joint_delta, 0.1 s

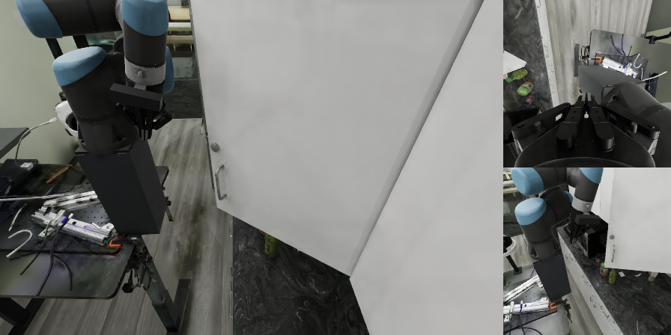R joints -245 -130 156 -102 -101 27, 128 -72 695, -28 12 -95, -96 0 28, 1. Camera 356 -639 1037, 5 77 -64, 100 -7 0

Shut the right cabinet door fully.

R445482502514525516499
